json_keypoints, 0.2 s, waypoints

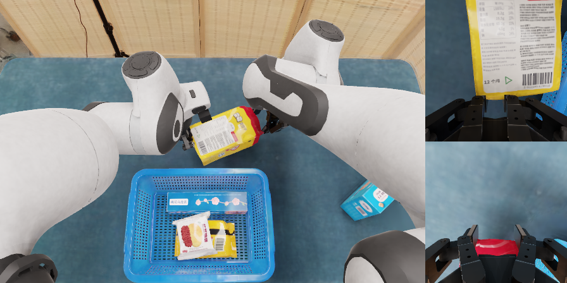R 615 -98 105, -10 21 -97, -89 -46 -1, 51. L 541 95 106, 2 -17 -98, -91 -42 6, 20. Camera 230 0 860, 38 4 -93, 10 -99 0
{"right": {"points": [626.6, -122.9, 222.1, 646.0, -81.3, 105.7, 583.3, -114.1, 105.1]}, "left": {"points": [538.8, 115.7, 224.5, 522.9, 86.7, 107.5, 559.2, 103.4, 105.2]}}

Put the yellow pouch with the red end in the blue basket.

{"right": {"points": [616.0, -117.3, 274.1, 633.7, -75.0, 157.7, 570.8, -107.4, 157.9]}, "left": {"points": [533.5, 111.8, 278.2, 517.5, 82.9, 161.1, 553.8, 99.2, 159.0]}}
